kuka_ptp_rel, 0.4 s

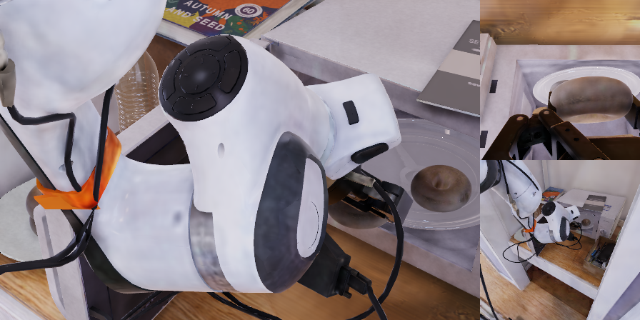R joints 6 30 -18 -126 -25 202 25, 701 -71 154, 69 -6 -72, 6 100 -3, 66. Camera 117 -334 641, 66 48 -57, 59 -81 0

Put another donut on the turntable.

PTP_REL {A1 -3.23, A2 8.28, A3 2.55, A4 8.02, A5 1.66, A6 1.31, A7 -1.54}
GRIP(25.9)
